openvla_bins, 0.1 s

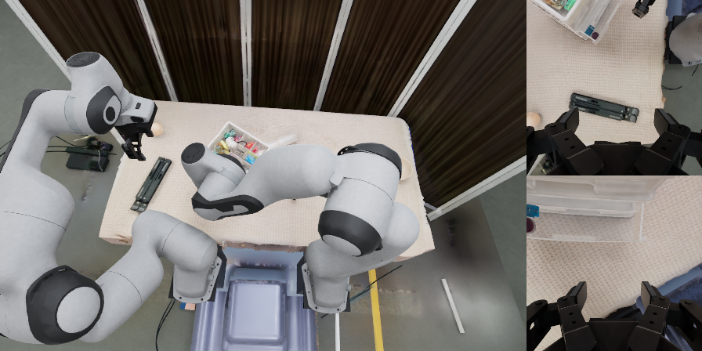R -164 87 1020, 7 45 89, 84 46 -30, 62. L -375 -92 875, 4 49 87, -7 87 -48, 85. Camera 1119, 1 -46 -89

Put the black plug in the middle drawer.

144 128 122 120 125 127 186 128 128 128 128 128 128 255
